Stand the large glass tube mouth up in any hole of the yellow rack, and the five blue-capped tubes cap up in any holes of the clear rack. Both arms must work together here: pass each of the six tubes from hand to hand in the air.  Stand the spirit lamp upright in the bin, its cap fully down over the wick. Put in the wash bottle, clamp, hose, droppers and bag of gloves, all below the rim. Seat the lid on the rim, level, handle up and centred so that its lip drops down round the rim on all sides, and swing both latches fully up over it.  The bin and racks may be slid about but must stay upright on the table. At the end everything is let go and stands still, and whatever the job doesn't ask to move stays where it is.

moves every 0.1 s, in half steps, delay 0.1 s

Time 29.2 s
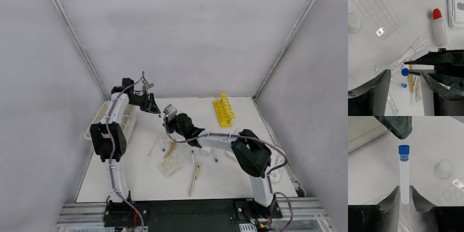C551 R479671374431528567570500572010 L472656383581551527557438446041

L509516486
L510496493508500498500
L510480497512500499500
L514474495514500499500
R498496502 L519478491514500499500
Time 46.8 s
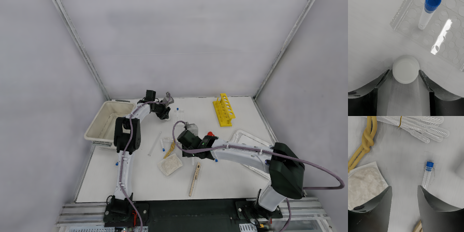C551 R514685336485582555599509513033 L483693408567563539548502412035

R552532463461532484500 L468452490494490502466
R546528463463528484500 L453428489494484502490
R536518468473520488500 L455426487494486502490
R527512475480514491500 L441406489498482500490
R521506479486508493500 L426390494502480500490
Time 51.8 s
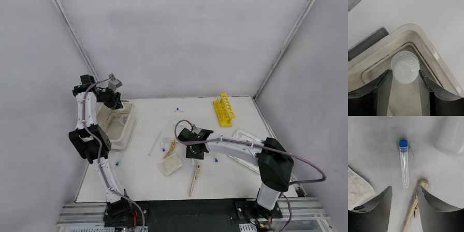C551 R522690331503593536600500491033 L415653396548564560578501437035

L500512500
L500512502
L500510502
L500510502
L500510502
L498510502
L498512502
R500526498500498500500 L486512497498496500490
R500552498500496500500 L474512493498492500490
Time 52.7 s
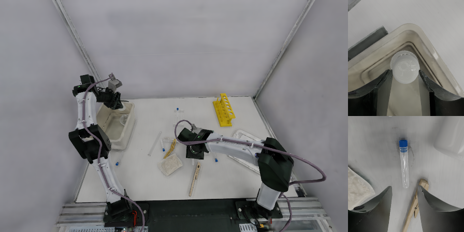C551 R522691331503593536600500491033 L416653396548564560578501437035

R500558498498494500500 L474540493498492500490
R494552504500494500500 L476572495498492500490
R488536507 L484562495
R490534505 L490546503508496504490
R496536500496496496500 L487530513516496507490
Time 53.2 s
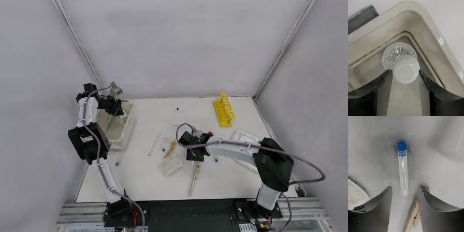C551 R522696331501593538600502493033 L414667393549567556579493439035

R500536498494496496500 L489534511516496507490
R500534496494496494500 L490542507510496507490
R502530496494496494500 L492546508508496504490
R500528496494496494500 L490540507508496504490
R500528496494496494500 L492538500
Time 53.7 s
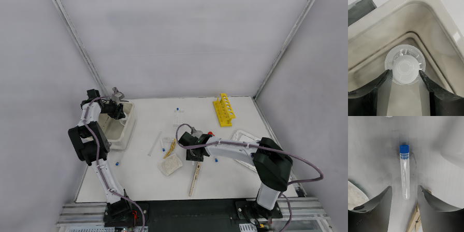C551 R522697331501592538600502493033 L413675395548564560579498438035

R500526496494496494500 L494530498
R500522496494498496466 L494534492
R500510496498498498466 L495536490494496502490
R496486498500500502479 L495536486492496502490
R498474498498500500490 L495536484492496502490
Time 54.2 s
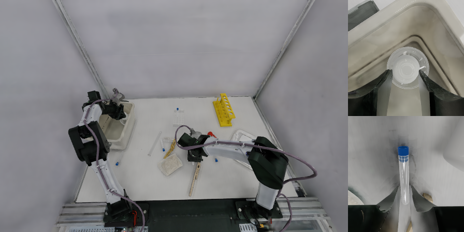C551 R522700331503593537600499494010 L413676397548561562578502438035

R488448503514492503490 L495536484492496502490
R475424511528486506490 L495536484492494502490
R457412526543480510490 L495536484490494501490
R440400539555478513490 L495536484490494501490
R429406552561478515490 L495536484488494501520
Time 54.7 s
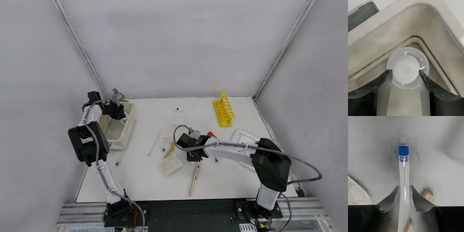C551 R519696331499590543600501501010 L413676397548560563578503438035

R427416560561480515490 L495534484488494501520
R424420566563482516490 L495516484488496501519
R420420568563482516490 L497482490492498500500
R420424566563482516490 L498438498
R420430562563482516490 L498402504
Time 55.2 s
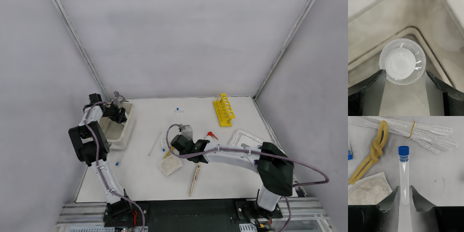C551 R506686340484572567598506517010 L413680394547565560580498440054

R439448549549488513490 L495404510506500502500
R439454545547488511490 L498404504
R437452545547488511490 L502406496
R444454539541490510490 L502416496
R446454535541490512490 L527426487496504496500
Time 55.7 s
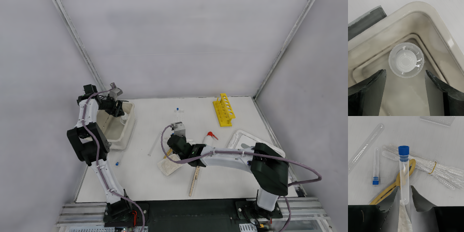C551 R495680348472552581595504530010 L412665395546565561580500440054

R448450533539490512490 L551442475488506491500
R446448533541490514490 L574444468483510487500
R455454524533492512490 L566452474487508489500
R455452524533492514490 L580462472487510487484
R455448524533492514490 L588476465483508485484
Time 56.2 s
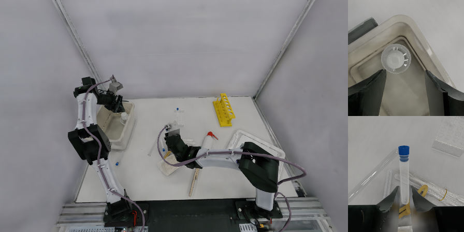C551 R487677354464536586592501538010 L418656392549567556578494438052

R448444527537490516490 L596474459483508485489
R457450522531492514490 L582470465489508487500
R467450514523494513490 L586464459491508487500
R475448509515496515490 L587454457493506488500
R478450505511498515490 L597448453493506488500
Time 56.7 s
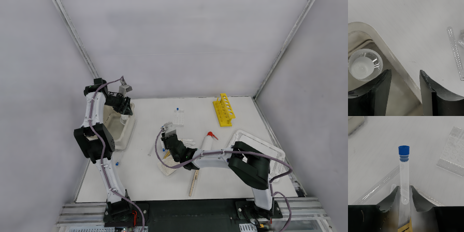C551 R482676357460524589591496542010 L431660387556571543575480437038

R480456503509498515490 L584446463499506488500
R482458501507498514490 L586452463497508488500
R482460501507498512490 L586458461495508486500
R484464501505498512490 L596462459491508483500
R486470499506498508490 L584460463495508486500
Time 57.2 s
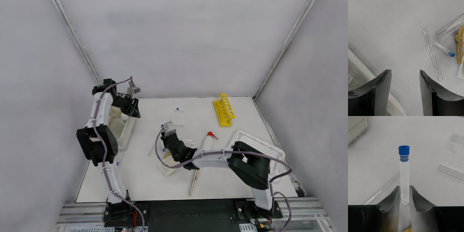C551 R481673358459520589591497542010 L445659380560572535571471436038

R490482497504498506490 L590454461495508484500
R494490496 L590452459495508482500
R498496496 L595452455493506482500
L586452463497508482500
L580452466499506482500
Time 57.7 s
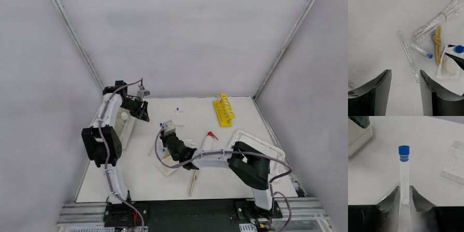C551 R480670358458516589590500543010 L459660374565572525568461437038

L570450474501506482500
L561452477501504482500
L559450481503506484500
L555450481505506484500
L547452483507506484500
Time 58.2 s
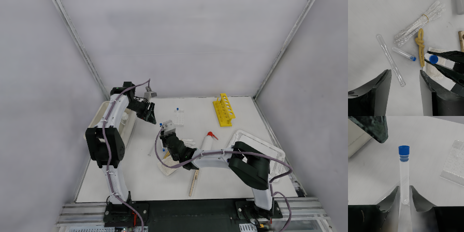C551 R480670358458516589590500543010 L468659370568571519565455439038

L543452484507504484500
L541450486509504486500
L541450488509504486500
L543450486509506486500
L537452488509506486500
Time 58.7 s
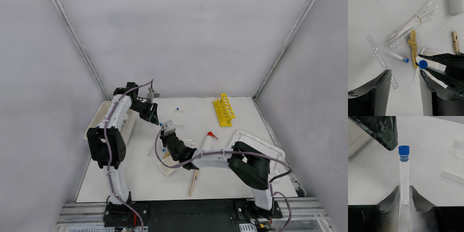C551 R480670358457516589590500543010 L472659368569570517564451440038

L531452490511506487500
L525454491511504489500
L525454491511504489500
L524454493511504489500
L524454493513506489500
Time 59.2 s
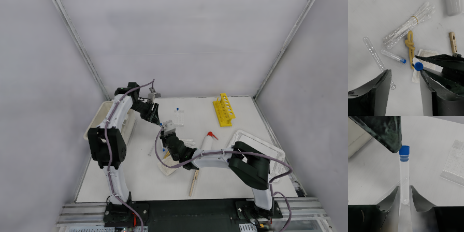C551 R480670358457516589590500543010 L473659367570570516563450441038

L522458495511506489500
L514468497508504492500
L506484500504502496500
L500498504
L498502506
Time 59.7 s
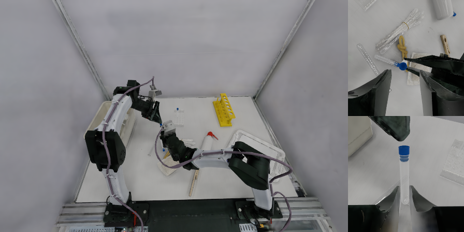C551 R480670358457517589590499543010 L476653366574565517559450437038

L498502506
L498502506
L498502506
L498502506
L498504504
L498508502
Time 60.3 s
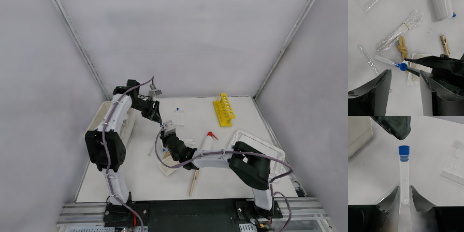C551 R480670358457516589590500543010 L476652366574565518559451436038

L498508502
L498508502
L504528496494500502500
L513546491492502502500
L511546491492502502500
L509540488492500502500
L507532488
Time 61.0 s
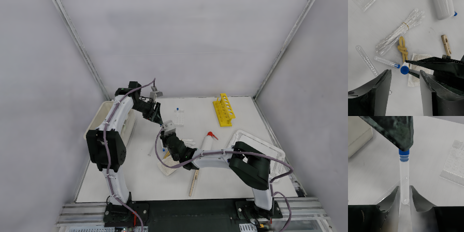C551 R480670358457516589590500543010 L477655366574565516558450436038

L505538486
L507538478
L507528478
L507510482
L505498486506500502500
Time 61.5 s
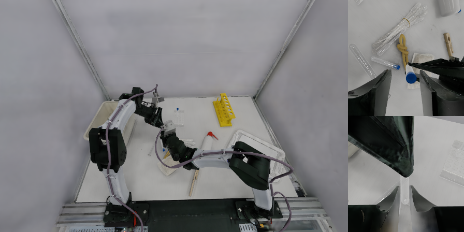C551 R480670358457516589590500543010 L479664364574566513559447439038

L501492490506500502500
L501494490
L499494488
L499494488
L499494486
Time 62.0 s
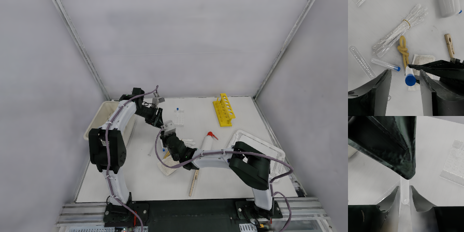C551 R480670358457516589590500543010 L479664364574566514558448438038

L499494486
L499494488
L498496494
L498500498500498502462
L496506500498498502462
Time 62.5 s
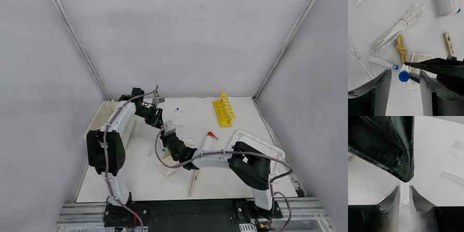C551 R480670358457516589590500543010 L479662362574566515558449437031

L498508500498498502476
L498504498498500500490
L498504498498500500490
L498502500498500500490
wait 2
R498498500500500500524
R500498500500500500524
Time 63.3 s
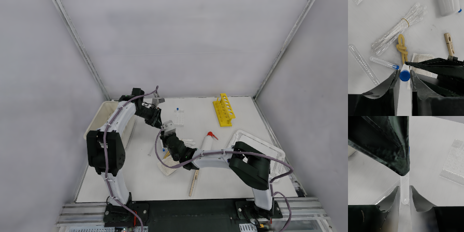C551 R480670358457517589590499543011 L479663362573566515559449437011

R500498500500500500522
hold
hold
hold
hold
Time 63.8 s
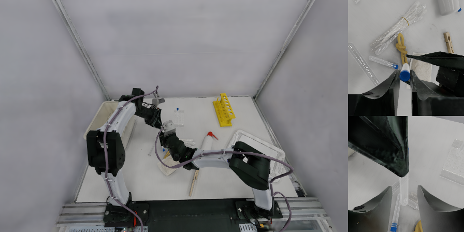C551 R480670358457517589590499543033 L479663362573566515559449438011

R507486478
R516472457
R516474459 L516498529512498505490
R510480470 L531496556522496509490
R505496490 L540492578529494514490
R506516500 L549490597535492516490
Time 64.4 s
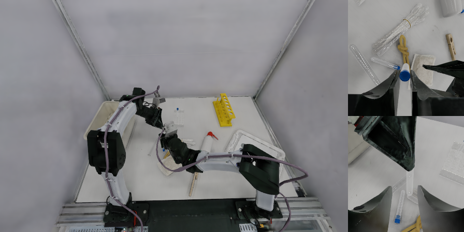C551 R481664352455515588589500545033 L481663364572568517561452436011

R506520500496504498500 L546490605537490516490
R506518500 L540492610539488516490
R506518500 L527492590531490512490
R504516500 L527494592533490512490
R502512500 L529496596535490512490
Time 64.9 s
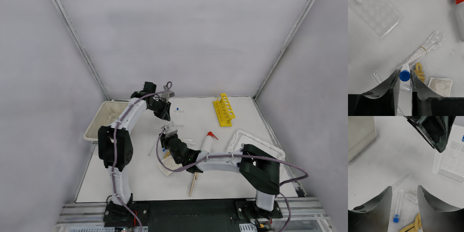C551 R482665352457516589590499544033 L489663378565570530566469431011

R500510500 L538496608539490514490
R498508500 L533494590534492510490
R498508500 L531504586534490510490
R498508500 L524506579534490510490
R498508500 L523506583535490510490
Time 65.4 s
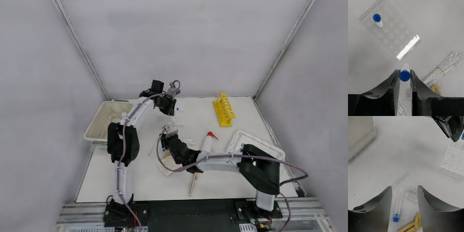C551 R482665352457516589590500543033 L494666390559570540569483430011

R498506500 L526506580534492508490
R498508500 L524500571532494506490
R498506500 L517488559528494504490
L511478547524496501490
L510472539520498499490
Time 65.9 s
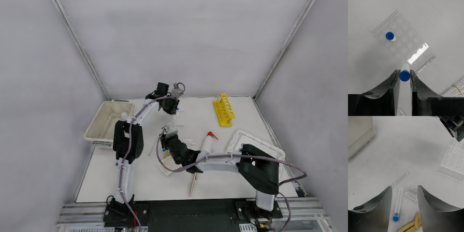C551 R482666352457517589590500543033 L496672399552569549572494431011

L514480531518498499490
L516490529516498499490
L517500525514500499490
L517506521514500499490
L517512519512500499490
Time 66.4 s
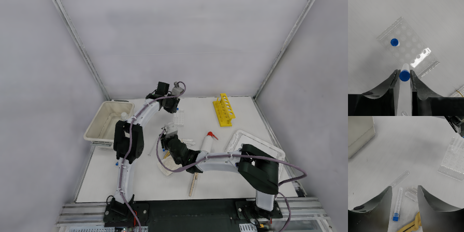C551 R482667352457517589590500543033 L497671401552567552573497431011

L515518515510500501490
L515520513508500500490
L513516513508498500490
L509516513506498500490
L507512510506498500490
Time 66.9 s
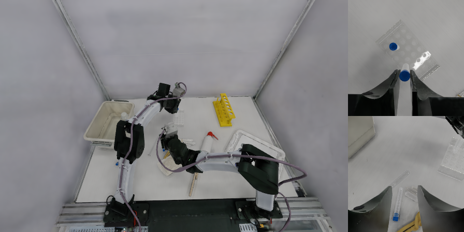C551 R482667352457517589590500543033 L498672402553566553572498431011

L507510510506498500490
L507508510506498498490
L507508510506498498490
L508506508
L506502508
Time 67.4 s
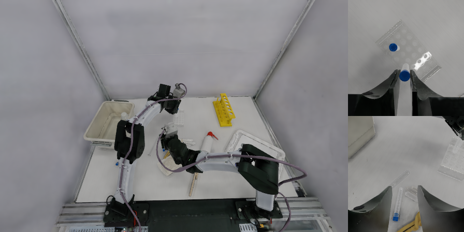C551 R482667352457517589590500543033 L499674402552566554573499431011

L504498506
hold
hold
L498504498
L498504498
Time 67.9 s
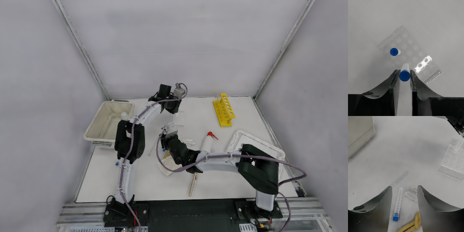C551 R482667352457517589590500543033 L499673403553564556573500432011

L498504498
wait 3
R525486511 L500504498
R551476525 L502506498
R574468536 L504508496
R566462532 L504506498
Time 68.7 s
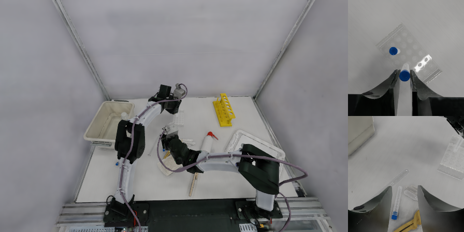C551 R484668353457518588590499544033 L499674403552565556573500432011

R568448534504500502500 L506506498500500502490
R565450528 L508504498
R577458528502494498500 L510504499
R586456533 L508506498
R590454537 L506506500
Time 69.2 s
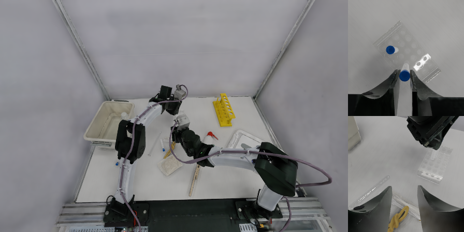C551 R497661360459517589591500542033 L500676402552566555573500432011

R586456533 L504506502
R581460529500494496500 L504506504
R581464527500492496500 L504508504
R581468527500492496500 L504508502
R557480513498492496500 L504506502
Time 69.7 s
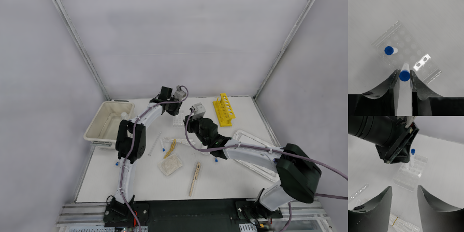C551 R514652369460516590591501540033 L500677402552566555573500432011

R555480513498492496500 L502508502
R557478515498492496500 L504508502
R571470522500492496500 L504510502
R561470517502494498500 L504522502
R534476504502494498500 L504534504
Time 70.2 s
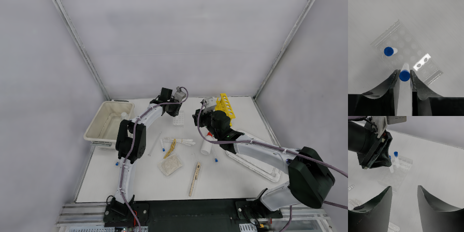C551 R527648375460518590592500540033 L500679402552566555573500432011

R504484492502492498500 L504532504
R495490488502490498500 L504524504
R497488490502492500500 L506508506
R496486492504494500500 L504506502
R500486494 L502506500
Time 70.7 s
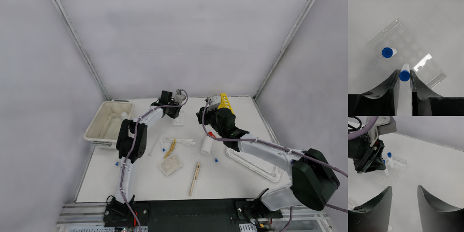C551 R529647376459518589591500542033 L500684402552565555573500432011

R502488496 L502506500
R502494496 L502506498
L502506498
R502506500 L502506498500502502516
R502508500 L502506498498502502516
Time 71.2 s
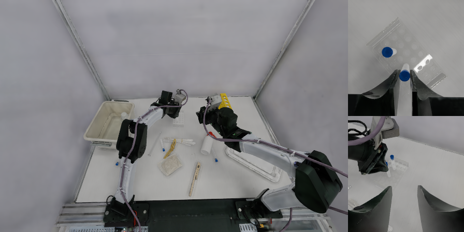C551 R529645375458516589590499543033 L500684403552565556573500432011

R502506500 L502506498498502502514
hold
L500492500
L498488500
L498488500
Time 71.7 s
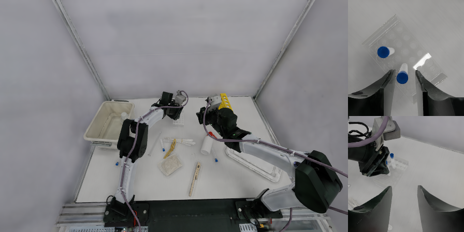C551 R529646375458517589590499543033 L501686402552566554573499432026

L500456502
L500426502
L500394504
L502398506508500498500
L497408486512498493500
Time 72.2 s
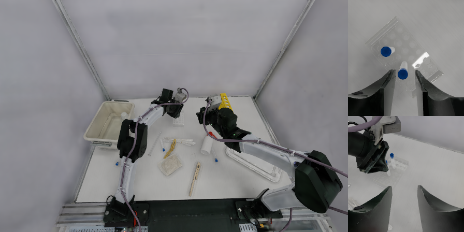C551 R529646375458517589590499543033 L501682402551567553573499432026

L490420463515494489500
L487410449521492483500
L490390457529490478500
L502392460536488474500
L508410456536486474500
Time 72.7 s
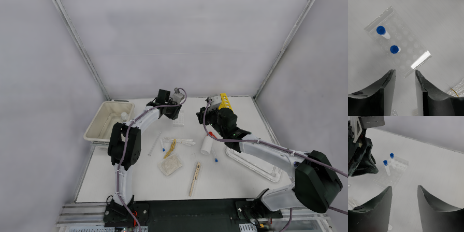C551 R529646375458517589590499543033 L498675394552566555574498433026

L513434449532486474500
L515444447532486474500
L515452445530486474512
L515454441530484474512
L516454437530484474509
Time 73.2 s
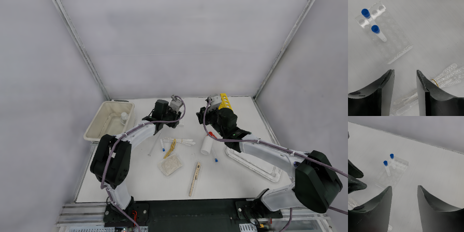C551 R529645375458517589590499543033 L499671378554553565578498437033

L514452457527484475500
L514458457525484477500
L514466457521482479500
L515482439517482479500
L513478451515484481500
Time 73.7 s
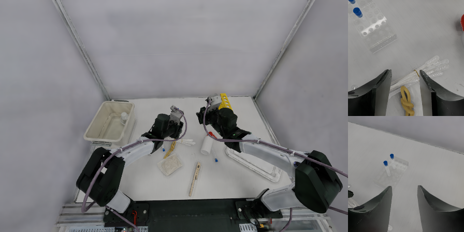C551 R529645375458516589590499543033 L502672364554544572581497441038

L513478453511484483500
L513480455509480484500
L515492441505480486500
L513494449503482488500
L509498450498480492500
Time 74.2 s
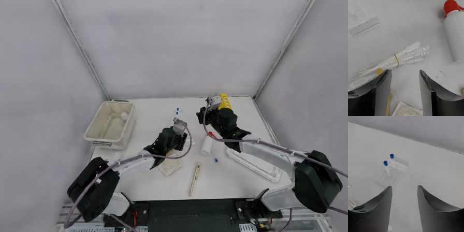C551 R529645375458516589590499543033 L507675350552543574583495444038

L509502452496478494500
L512514437490478497500
L505518444490482499500
L501528444484478505500
L499532444479476509500
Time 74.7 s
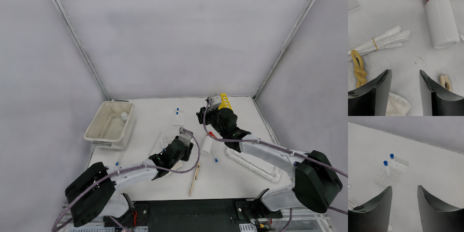C551 R529645375458516589590499543033 L513677338548546575585493448038

L508534432475476511500
L511522449482480507500
L516518457481476509500
L518522459479474513500
L525524453477476515500
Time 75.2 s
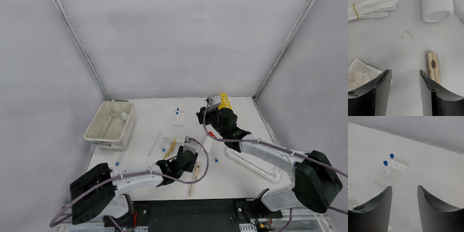C551 R529645375458516589590499543033 L515683326541558571588494454038

L516518463481480513500
L506516472483478513500
L503512482485478511500
L511508485489482509500
L511508485491484510500
